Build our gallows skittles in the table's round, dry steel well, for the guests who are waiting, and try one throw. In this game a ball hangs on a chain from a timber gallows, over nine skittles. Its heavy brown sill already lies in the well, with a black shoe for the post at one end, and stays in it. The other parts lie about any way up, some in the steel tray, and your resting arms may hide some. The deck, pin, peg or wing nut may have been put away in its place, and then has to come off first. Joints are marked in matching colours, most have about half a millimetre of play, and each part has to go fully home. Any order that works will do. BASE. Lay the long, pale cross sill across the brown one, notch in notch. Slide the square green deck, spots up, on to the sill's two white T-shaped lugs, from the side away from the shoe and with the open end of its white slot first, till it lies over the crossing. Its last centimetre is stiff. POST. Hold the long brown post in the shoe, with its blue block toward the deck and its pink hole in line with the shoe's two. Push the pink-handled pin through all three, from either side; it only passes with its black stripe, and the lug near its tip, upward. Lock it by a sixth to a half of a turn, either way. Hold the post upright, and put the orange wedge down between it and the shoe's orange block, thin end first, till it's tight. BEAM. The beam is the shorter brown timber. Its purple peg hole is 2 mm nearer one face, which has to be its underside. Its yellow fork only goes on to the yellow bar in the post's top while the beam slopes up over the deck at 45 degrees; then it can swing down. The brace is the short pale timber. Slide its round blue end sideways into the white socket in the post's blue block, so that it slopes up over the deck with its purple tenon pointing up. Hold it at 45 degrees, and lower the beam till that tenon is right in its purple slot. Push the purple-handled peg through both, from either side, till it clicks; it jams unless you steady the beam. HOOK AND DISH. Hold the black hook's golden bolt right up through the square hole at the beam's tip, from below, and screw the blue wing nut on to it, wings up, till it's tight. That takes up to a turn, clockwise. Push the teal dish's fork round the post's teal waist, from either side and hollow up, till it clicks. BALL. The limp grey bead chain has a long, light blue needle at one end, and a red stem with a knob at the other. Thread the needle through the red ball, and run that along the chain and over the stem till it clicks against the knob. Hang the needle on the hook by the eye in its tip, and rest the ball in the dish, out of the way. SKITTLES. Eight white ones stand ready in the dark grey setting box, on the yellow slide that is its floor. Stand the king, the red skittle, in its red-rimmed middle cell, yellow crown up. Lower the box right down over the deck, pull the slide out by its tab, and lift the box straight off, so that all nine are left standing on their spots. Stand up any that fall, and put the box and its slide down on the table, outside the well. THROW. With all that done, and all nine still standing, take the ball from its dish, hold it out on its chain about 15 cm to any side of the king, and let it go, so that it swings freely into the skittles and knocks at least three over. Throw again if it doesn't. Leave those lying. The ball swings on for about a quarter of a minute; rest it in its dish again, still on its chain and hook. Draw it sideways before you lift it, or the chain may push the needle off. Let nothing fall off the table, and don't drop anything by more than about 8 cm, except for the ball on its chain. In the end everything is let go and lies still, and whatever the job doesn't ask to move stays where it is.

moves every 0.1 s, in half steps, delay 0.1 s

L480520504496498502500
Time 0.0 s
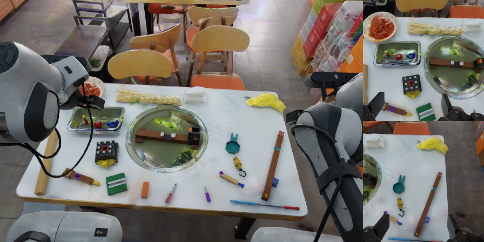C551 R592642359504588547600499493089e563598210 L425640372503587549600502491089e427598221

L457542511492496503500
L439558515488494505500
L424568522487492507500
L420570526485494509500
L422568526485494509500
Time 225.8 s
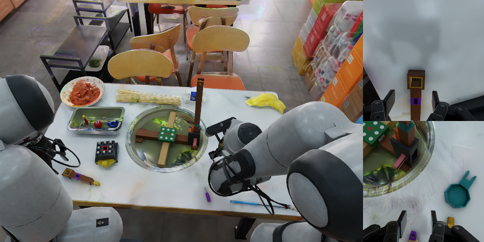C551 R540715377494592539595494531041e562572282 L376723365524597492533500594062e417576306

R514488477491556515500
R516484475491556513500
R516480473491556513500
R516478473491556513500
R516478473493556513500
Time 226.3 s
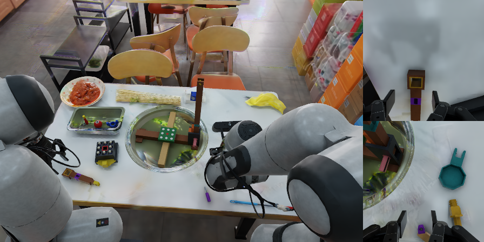C551 R543716375496594534600504501041e561572280 L376723365524597492533500594062e417576306

R514480471493556513500
R512480469493556513500
R514482469491556513500
R516482469493556513500
R518484469493556513500
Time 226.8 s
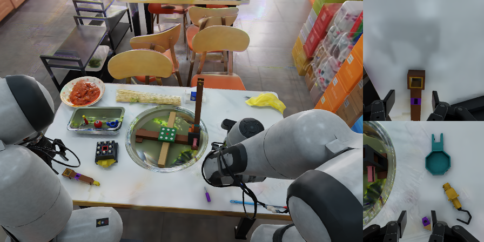C551 R545715372497595530594513468041e560572276 L376723365525597492533500594062e417576306

R518484469493556513500
R520486470491556513500
R520486470491556513500
R520486470493556513500
R518486471493556513500
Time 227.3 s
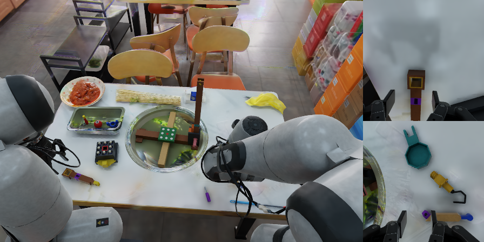C551 R547715369497597525576519438041e558572272 L376723365525597492533500594062e417576306

R518486469493556515500
R518488469493556515500
R518488469493556515500
R519488467491556515500
R519490467491556515500e470508447
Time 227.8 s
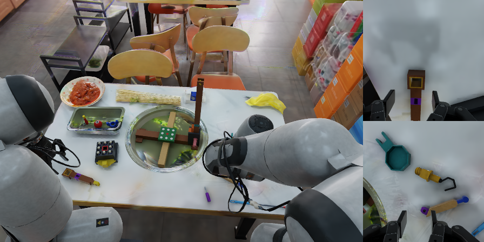C551 R549715366495598521549521416041e558572270 L376723365525597492533500594062e417576306

R519490467491556515500
R518490469493554515500
R516490469493554515500
R514490469493554515500
R515492467491556515500
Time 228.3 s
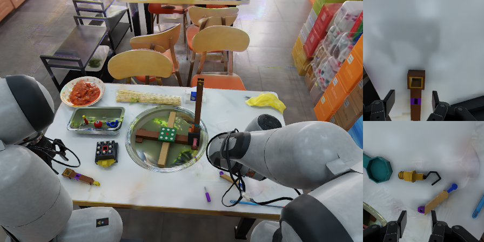C551 R552716363490598517514518403041e556572268 L376723365525597492533500594062e417576306

R517492465491556517500
R517494465491556517500
R519494465491554517500
R519494465491554517500
R517494465490554519500
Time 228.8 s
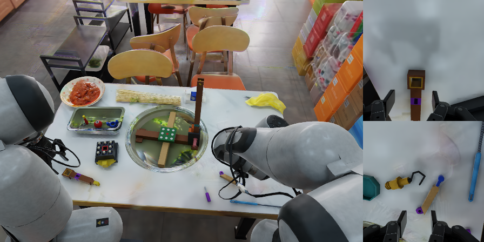C551 R554717360486598514483512402041e556572268 L376723365525597492533500594062e417576306

R517494465490556519500
R515496465488554519500e477508462
R513500467488554519500
R508506473493540513500
R504510478497524508500
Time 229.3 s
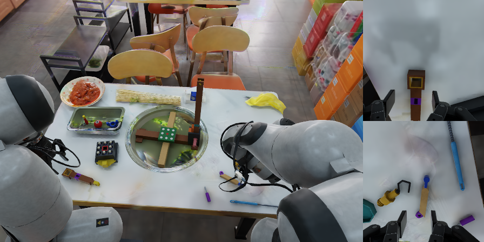C551 R557718357479597512453501412041e556572268 L376723365525597492533500594062e417576306

R495514482500514504500
R493518485500508504500
R493522487500506502500
R493526489
R491528489
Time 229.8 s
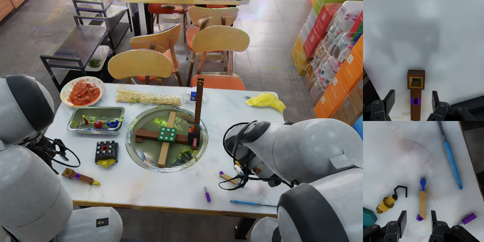C551 R558720356478597512449500414041e557572270 L376723365525597492533500594062e417576306

R491522491
R491514493
R490506495
R490502497
R490500499
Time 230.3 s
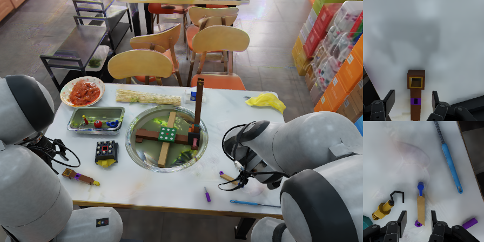C551 R558723355479597511448499415041e558572274 L376723365525597492533500594062e417576306

R490500499
R490500499
R494500498
R496498498
hold
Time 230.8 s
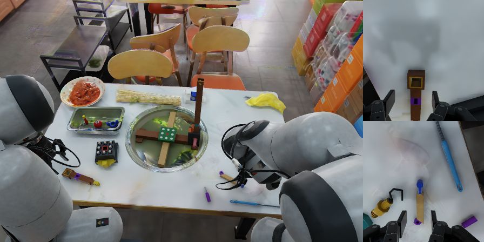C551 R557723355477597513448499414041e558572274 L376723365525597492533500594062e417576306

hold
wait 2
R500520500 L504520498
R498538502 L506540498
R496540500 L506542496
R492552497 L502554494
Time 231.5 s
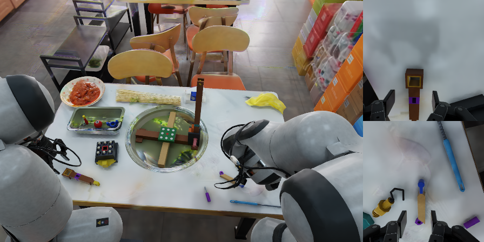C551 R557725355479597515448502414041e559572277 L377724365526596493533498594062e417577308

R490552503 L498558494
R487548509 L496558494
R487544511 L494556494
R487534511 L494544494
R489530511 L494538494
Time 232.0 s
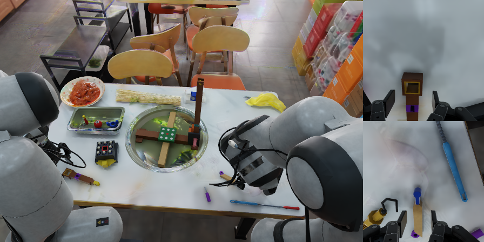C551 R557732354479597514448501414041e564573288 L378732365527596492533499594062e416579313

R489526513 L494534496
R491524513 L492534497
R489524511 L492534495
R489526511 L492536495
R489520509 L492532495
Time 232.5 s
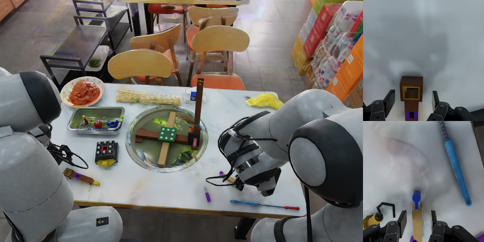C551 R556736355478597513448500414041e567575295 L379735365527596492533498594062e416580316

R491516509 L492526495
R493510509 L492520495
R493506509 L490516497
R495504510 L490516497
R495504510 L490516497
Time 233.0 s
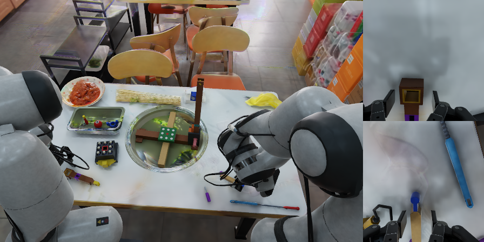C551 R555737355478597513448500414041e568576298 L379736365526596492533499594062e415581317

R495504508 L492514497
R498504506 L496512498
R500504502 L498506498
hold
hold
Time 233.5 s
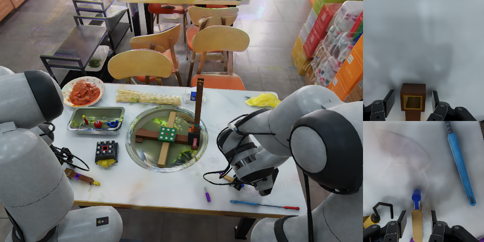C551 R555738356478597513448499414041e569576299 L378738364525597491533500594062e415582319

L500496502
L500496502
L500496502
L500496502
L500496502
L502496502
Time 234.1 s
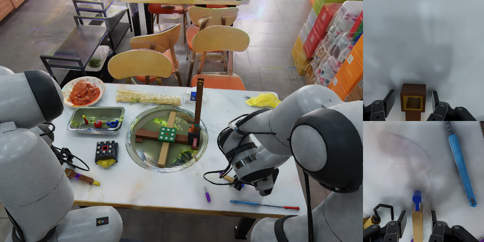C551 R555738356478597513448499414041e569576300 L377738364524597492533500594062e415582319

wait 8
R498498500502500500460 L502498500500500500460
R498498500502500500460 L502498500500500500460
R500498502500500500460 L502498500500500500460
R502498502500500500477 L502498498500500500460
R502498502500500500483 L502500498500500500463
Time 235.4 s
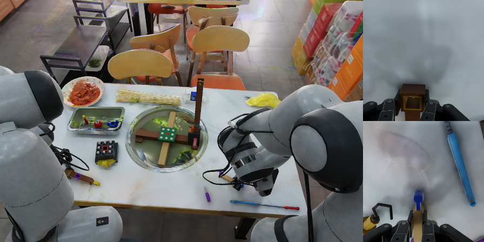C551 R555738356477596513448500414016e569576300 L377738364524597492533500594037e415582319

R502500500500500500484 L502500498500500500463
R502500500500500500484 L502500498500500500463
hold
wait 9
R500490500 L498490500
R500480500 L498480500
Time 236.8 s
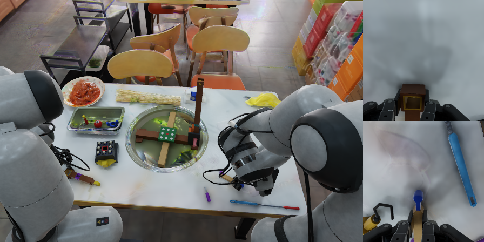C551 R555738356477596513449500414016e569576298 L378738364524597492533499594037e415581318

R500462500 L498464498
R502448494 L498450496
R507432487 L499434492
R512422481 L499424492
R512430481502494500490 L516420503494502504490
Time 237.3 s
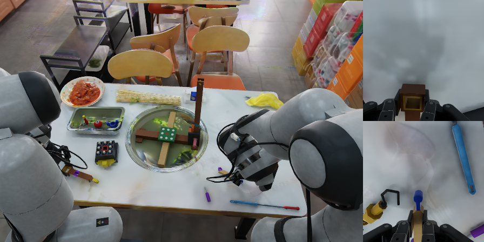C551 R553731358475596513450499413016e565574290 L378730365525597493534498594037e417578312

R510444481506486504490 L533420517492504505490
R509458483505480508490 L546424528489508507490
R507476487506482506490 L538444523492506505490
R505480488505478508490 L536448525491506507490
R501482490505474508490 L534446527489506509490
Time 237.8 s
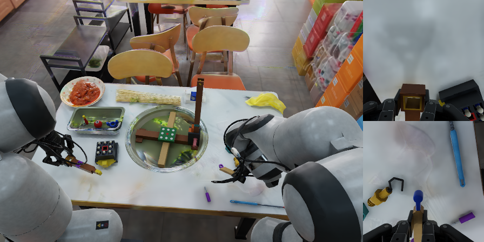C551 R553723357470594513459500409016e559572276 L386717370524597491538500592037e420574301

R497478492507470511490 L538438533487506513490
R500480494507478509490 L526446530489504511490
R498476498507476509490 L525442536491504513490
R498474500507474509490 L525440536489504513490
R496472500509470509490 L531434539489506515490
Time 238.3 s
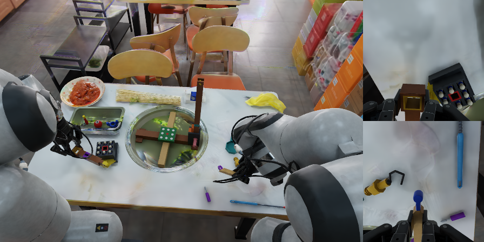C551 R552720355462592510475501403016e560572273 L395708375520597486542504591037e423573297

R498476504509476509490 L523446534489504513490
R498474506509476509490 L525444536491504515490
R496474504509472509490 L525442536491504517490
R496472506509470509490 L531434541490504519490
R498476506508476507490 L521446534491502517490
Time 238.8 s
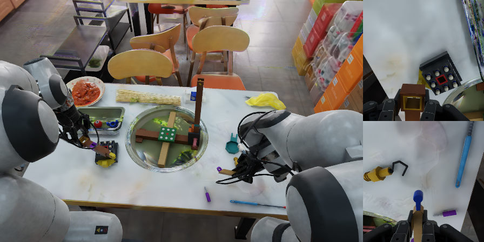C551 R551717355456589507492504400016e560572271 L404698381515597482545509589037e425572294

R498474506508476507490 L523442536493502517490
R496474506509472509490 L525440538492502519490
R496472504511470509490 L531434543492502521490
R498476506509476507490 L521446536492500519490
R498476506508476507490 L525444538494500520490
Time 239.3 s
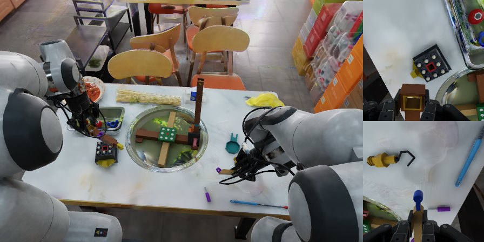C551 R550714355451587504508509401016e561572271 L413687387508598480547514587037e427572293

R496474504508472507490 L525442540494500522490
R496472504509468507490 L531436545494500524490
R498476506510476505490 L523446538494500522490
R500476506510476505490 L525444540496500522490
R498476504510472505490 L527444542496498524490
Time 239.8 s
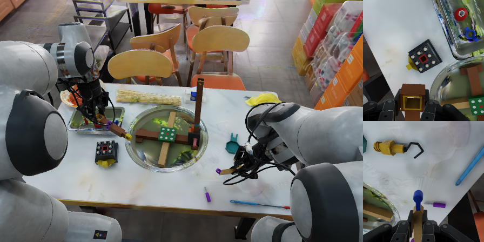C551 R549711354448585499524513404016e561571271 L421677392501598479548518586037e429572293

R496474504510468505490 L532438549496498524490
R498476506508476505490 L523452544496498522490
R498476506508476505490 L526450548498498522490
R498476504510472505490 L526452550498496524490
R498476504510468505490 L534446555498496526490
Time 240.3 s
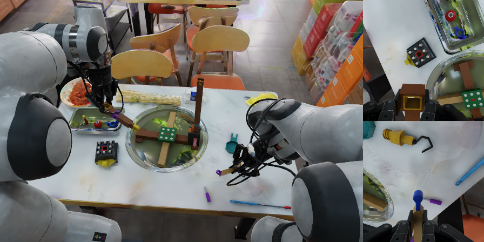C551 R548708354447584493540518410016e561571271 L429666397493598480547521586037e431572294

R500480506508474503490 L526458550498496524490
R498478506508474503490 L530456555500496524490
R496478506508472503490 L532454557500494526490
R494478506510468503490 L537446559502494526490
R496480506508474503490 L528458554500494524490
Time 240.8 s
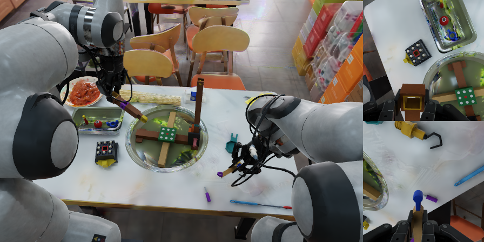C551 R547705353448584488555522420016e562571271 L438656401484597482545523586037e433572296

R496482506508474503490 L532456555502494524490
R494480506508470503490 L536454557504492524490
R492480505508466503490 L541446559506490527490
R491482507508474503490 L534458553504492522490
R489482507508472501490 L536454553506490523490
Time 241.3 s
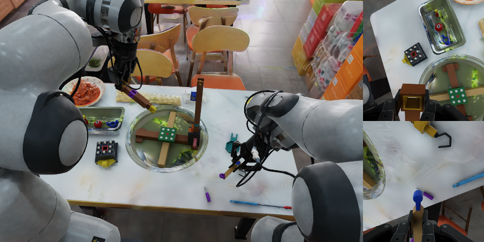C551 R547702353450585482568526431016e562571271 L447645406475596486541524588037e436573300

R490484505508470501490 L538452553508490523490
R488482505508466501490 L546444556510488525490
R487484507506474500490 L536456551508490521490
R487484507506472500490 L542454551510488521490
R487484507506468498490 L542452551512486521490
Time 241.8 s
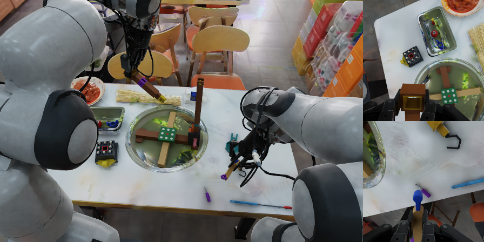C551 R546700352454586478578527444016e562571271 L456635410468594491537522590037e439575304

R487482507506464498490 L548444552516484523490
R487486509506472498490 L540458547512486521490
R485486509506472498490 L545454546517486519490
R487486507506468498490 L547452544519484520490
R487484507506464496490 L553444544521480520490
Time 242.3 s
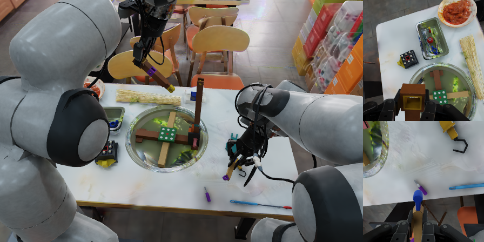C551 R545697352460588473587527460016e561571270 L465625413460592498531515594037e444576308

R487486509504472498490 L543456539517484517490
R485486511504470496490 L549456536521480516490
R485486509506464494490 L553456534527476514490
R483486509506464494490 L550460530527476514490
R481484511506458494490 L554486526519480512490
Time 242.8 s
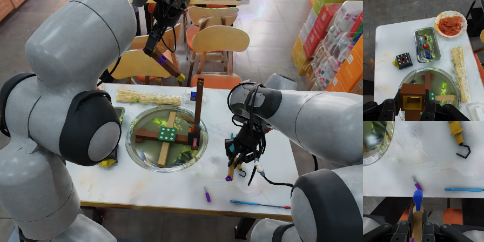C551 R545695352469590468594524478016e561572270 L475614414455589506522504598037e448578311

R481482511505458492490 L550510524511486509490
R483484511504462494490 L540528527505490508490
R481482513505458492490 L522528530503490508490
R481482513505452490490 L510522531503492508490
R481480515503448486490 L502512530504492506490
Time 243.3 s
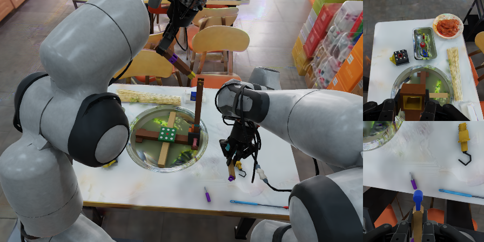C551 R544692352484592465598518502016e560572270 L482615413453588508519501598037e452580313

R477478516501446486490 L498508528504492506490
R475480518501448486490 L498506526504492506490
R474484520499450486490 L498508526504492506490
R476490518499460490490 L500510524504494504490
R476492520497460490490 L504510520
